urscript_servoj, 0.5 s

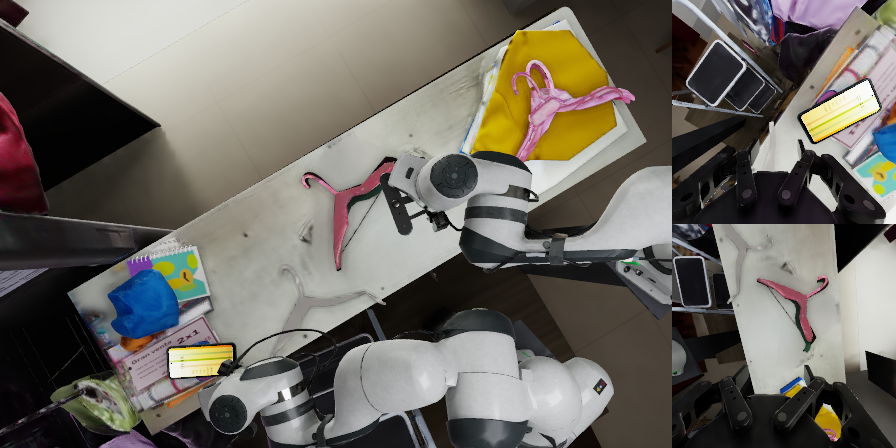R joints 30 10 8 -110 -2 118 -30, 472 123 239, -1 0 -100, 93 -38 0, 90. L joints 1 33 46 -113 -32 133 -46, 433 671 87, 1 2 -100, 93 37 2, 66. Camera 514 331 1472, 3 -3 -100, -68 -74 0
servoj([0.5200, 0.1671, 0.1416, -1.9138, -0.0267, 2.0656, -0.5159]) # right
rq_move(0) # right
servoj([0.0144, 0.5695, 0.8109, -1.9801, -0.5671, 2.3218, -0.8114]) # left
rq_move(67) # left

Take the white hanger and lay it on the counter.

servoj([0.5200, 0.1671, 0.1416, -1.9138, -0.0267, 2.0635, -0.5159]) # right
servoj([-0.0772, 0.4198, 0.9067, -2.0085, -0.4217, 2.2218, -0.9204]) # left
rq_move(0) # left
